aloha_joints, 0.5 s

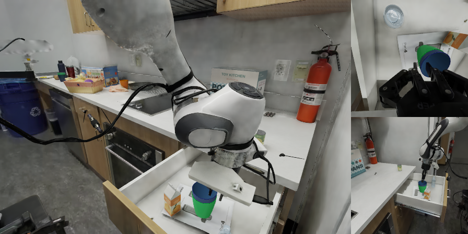R joints -24 28 0 -121 26 151 -58, 545 -219 133, 15 17 -98, -20 97 14, 28. Camera 162 -385 537, 71 61 -37, 65 -76 0
[-0.427, 0.482, 0.002, -2.118, 0.451, 2.630, -1.008, 0.32]

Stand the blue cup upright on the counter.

[-0.422, 0.482, -0.005, -2.118, 0.451, 2.630, -1.006, 0.29]
